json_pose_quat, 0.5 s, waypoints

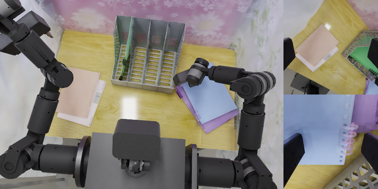R 461 -212 32, 12 6 -99, -46 89 0, 66. L 414 402 430, 30 -3 -95, 61 -76 22, 86. Camera -12 -12 1239, 30 2 -95, 8 -100 1
{"right": {"position": [0.461, -0.212, 0.032], "rotation": [0.065, -0.238, 0.969, 0.016], "gripper": 0.066}, "left": {"position": [0.414, 0.402, 0.430], "rotation": [0.067, 0.928, 0.340, 0.138], "gripper": 0.086}}

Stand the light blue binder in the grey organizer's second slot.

{"right": {"position": [0.460, -0.212, 0.020], "rotation": [0.066, -0.236, 0.969, 0.015], "gripper": 0.064}}
